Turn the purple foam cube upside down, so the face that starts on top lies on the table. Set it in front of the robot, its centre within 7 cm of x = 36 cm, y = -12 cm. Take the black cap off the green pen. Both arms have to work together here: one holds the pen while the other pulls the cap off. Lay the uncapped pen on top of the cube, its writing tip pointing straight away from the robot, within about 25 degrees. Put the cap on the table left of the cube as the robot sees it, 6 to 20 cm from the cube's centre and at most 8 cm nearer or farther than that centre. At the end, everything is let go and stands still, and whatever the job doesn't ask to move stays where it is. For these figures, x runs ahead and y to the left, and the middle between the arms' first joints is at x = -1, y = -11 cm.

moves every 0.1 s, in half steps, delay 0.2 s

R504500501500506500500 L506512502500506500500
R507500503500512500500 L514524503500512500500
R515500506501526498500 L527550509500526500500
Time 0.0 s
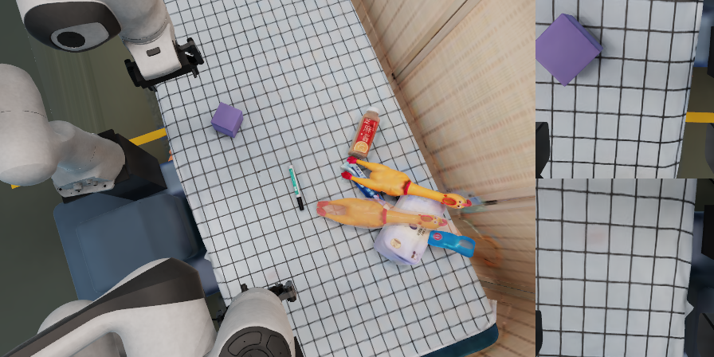C580 R499663219498600498407497463085e390577175 L451662334499600497408498461085e343577291

R522500509501538498500 L539576511500538500500
R522502509500534500500 L533576509499534502500
R525504512501536503500 L537586510500538504500
R530508516501540503500 L540590512500542504500
R528510516500536504500 L537578510500538504500
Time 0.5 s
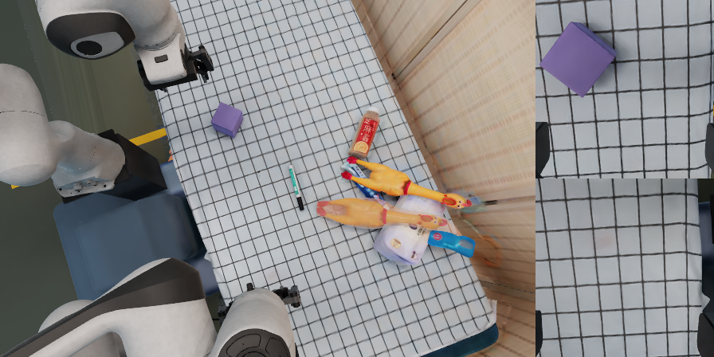C580 R501662219500600498402500478085e391577177 L457670336501600498402500478085e349574294

R531512519500540504500 L537582510500540504500
R533510520502544505500 L540586514501542503500
R531510519503538503500 L536576512501538503500
R532510517501540503500 L538582513501540503500
R532510517501542503500 L538584513501540503500
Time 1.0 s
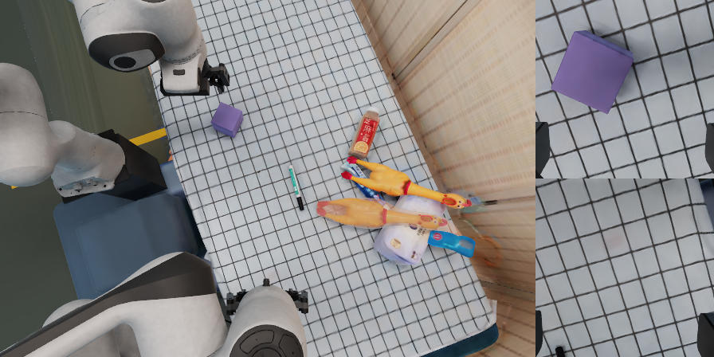C580 R504662221501600499400501500085e393575180 L464682338501600499400501500085e360571300

R529510518500538504500 L536576512501538503500
R527510518502534505500 L536572512500534504500
R526510517502530505500 L533562513500530504500
R524510514503528503500 L533554513501528503500
R523510513503524503500 L530546512501524503500
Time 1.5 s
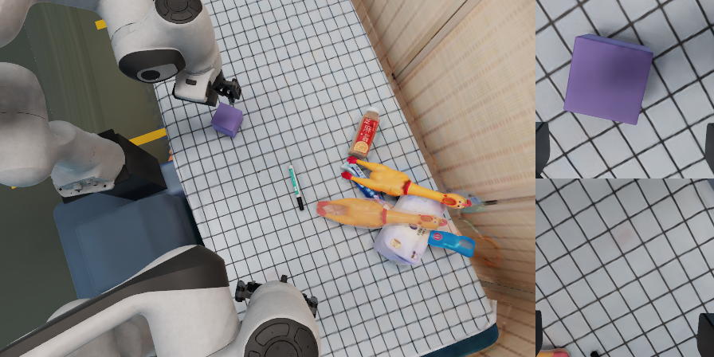C580 R508662222501600499403502523085e396574184 L470695339501600499403501524085e374569306

R518510514503520503500 L524540510501520503500
R516508513500516504500 L519534507501516503500
R514508512500514504500 L517530507501514503500
R514508512500514504500 L517528507501512503500
R513510512502514505500 L517528507501512503500
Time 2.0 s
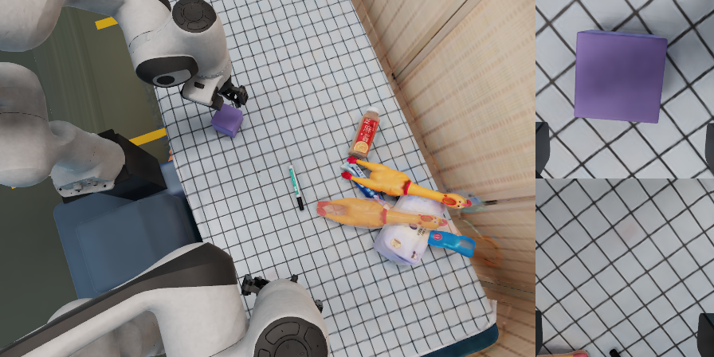C580 R510662223502600499406502533085e398573185 L473700340500600499406501534085e382569308

R513510512502514505500 L517528507501512503500
R513510510502512505500 L515528506499512502500
R513510510501510503500 L511522504499508502500
R511510511501506503500 L509518504499506502500
R509510510500506504500 L507514503
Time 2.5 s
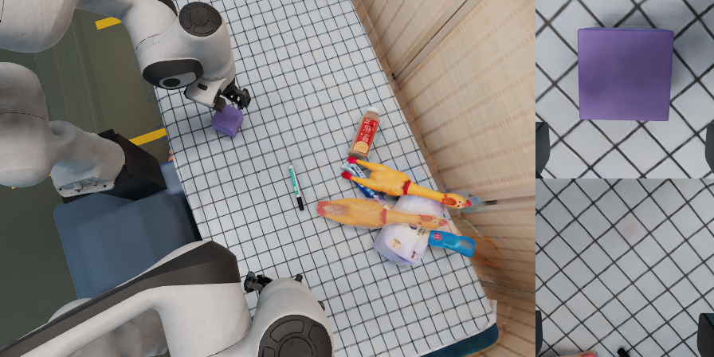C580 R511662223502600499408502538085e399573186 L475703341500600500408500539085e386570309

R507510509502506505500 L507512503
R507510509502504505500 L506512502
R508510507 L506512502
R507506505 L504510500
R505504504 L504506500
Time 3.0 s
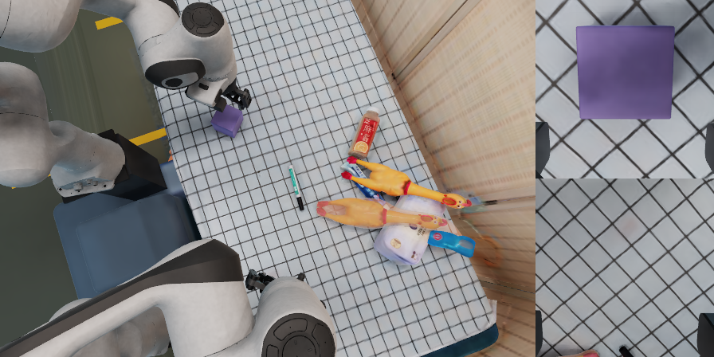C580 R512663224501600500408501540085e400572187 L475704341500600499409500541085e387570309

hold
hold
R496496499
R496496499 L498496499
R496498499 L496498499
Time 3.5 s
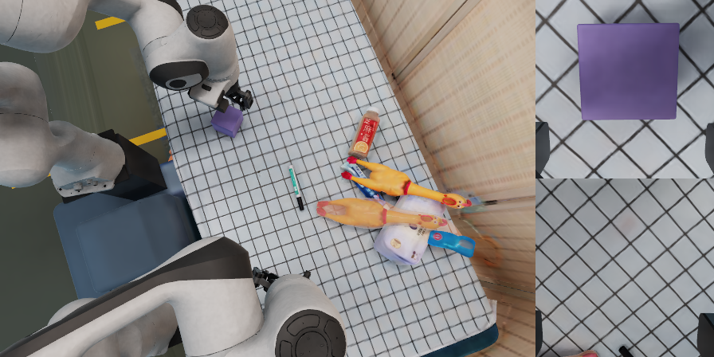C580 R513664225499600500408499540085e402572187 L476706342499600499409499541085e389570310

R496498499 L496498499
R496498499 L496498499
R496498499 L496498499
R496498499 L497498497
R496498499 L496498499
R496498499 L491506485
R496498499 L487514473500498500500
R496498499 L482536465
R496498499 L482554460501496498500
R496498499 L485564468
R496500499 L491568479
R494500498 L496564488
R494502498 L503558493
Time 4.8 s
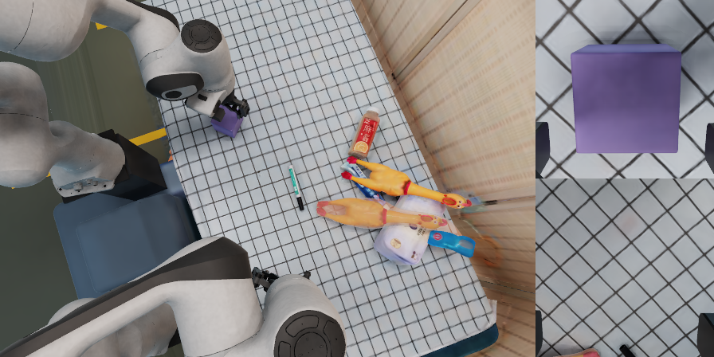C580 R513663225500600500408500540085e402572187 L473712337500600499409501541085e392571310

R494504498 L505542493
R496504499 L506536491
L506532491
L507530492
L507530492
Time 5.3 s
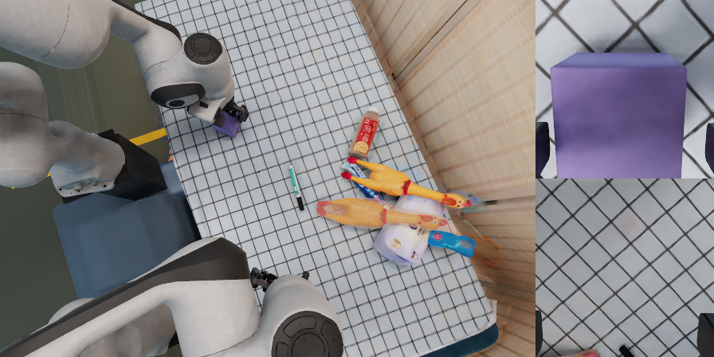C580 R512664224500600500408500540085e402572187 L473720337500600499408500540085e398573311

L506526491
L506526491
L507526492
L507526492
L507522492
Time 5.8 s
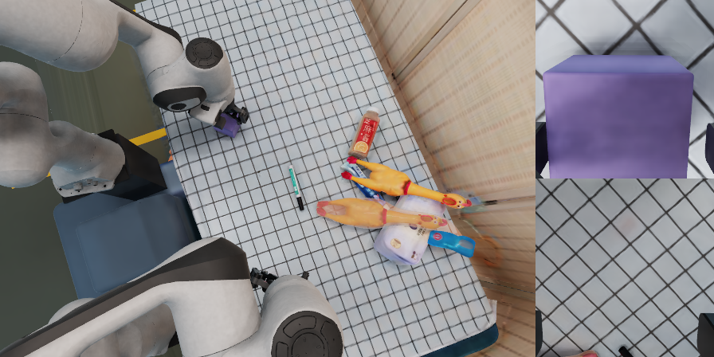C580 R512664224500600500408500540085e402572187 L473722337500600500408500540085e401574312

L507518492
L507514492
L509510493
L509508495
L507506499
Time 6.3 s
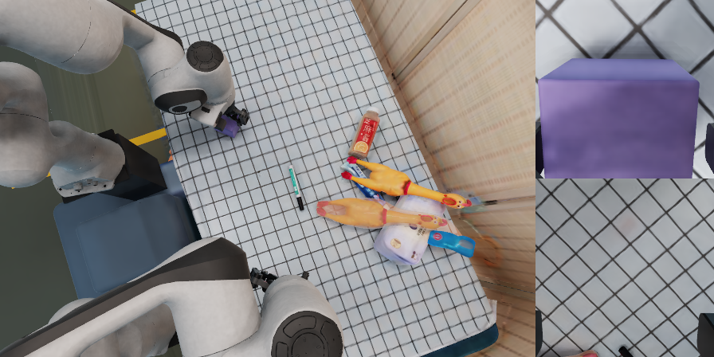C580 R512664224500600500408500540085e402572187 L473725337500600500408500539085e403574312

L504504501
L501502503
hold
hold
hold
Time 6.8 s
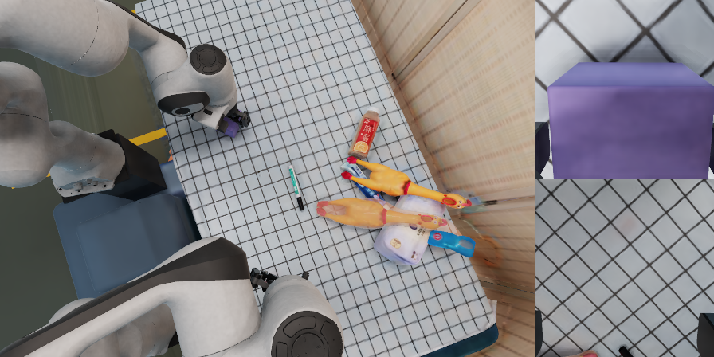C580 R512664224500600500408500540085e402572187 L474726336500600499408500540085e405575312

hold
hold
hold
hold
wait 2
L500498500500500500460
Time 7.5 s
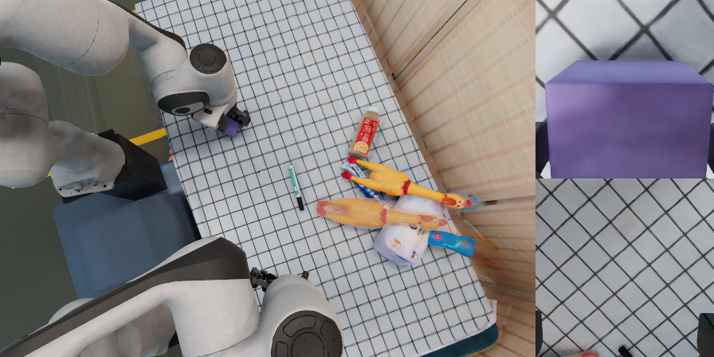C580 R512664224500600500408500540085e402572187 L474726336500600499408500540085e405575312

L500498500500500500460
L500498500500500500460
L500498500500500500460
L500498500500500500460
L500498500500500500460
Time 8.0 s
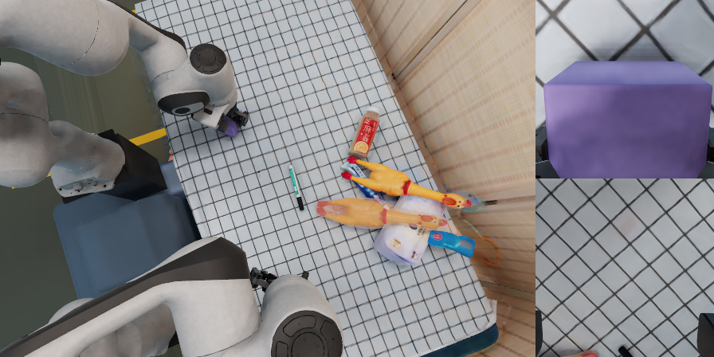C580 R512664224500600500408500540085e402572187 L474726336500600499408500540067e405575312

L500498500500500500460
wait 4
R500500504503504503500 L498482499
R498504510508506507500 L498464499
R495508522517510517500 L502440490491496501490
R495514533526514528500 L504422480482494501490
R494520541531516534500 L512422466467488502490
